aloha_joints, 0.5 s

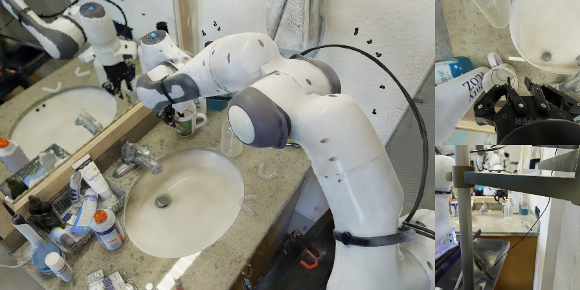R joints -10 50 4 -76 -12 127 -14, 738 -114 94, 0 -11 -99, -21 97 -11, 44. Camera 56 347 942, 46 -44 -77, -69 -72 0
[-0.171, 0.879, 0.063, -1.320, -0.217, 2.214, -0.236, 0.50]

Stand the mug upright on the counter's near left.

[-0.169, 0.881, 0.059, -1.330, -0.219, 2.247, -0.227, 0.50]
